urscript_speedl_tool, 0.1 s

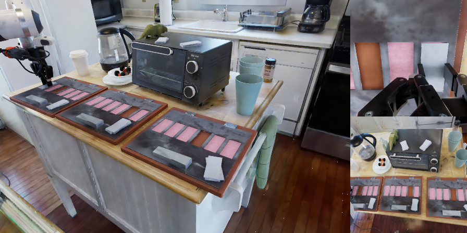R -608 381 949, 1 100 0, -85 0 52, 34. Camera 410, -2 52 85, 100 3 0

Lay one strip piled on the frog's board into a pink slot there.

speedl(in_tool([0.000, 0.000, 0.000, 0.02, -0.02, -0.02]), a=5)
rq_move(241)
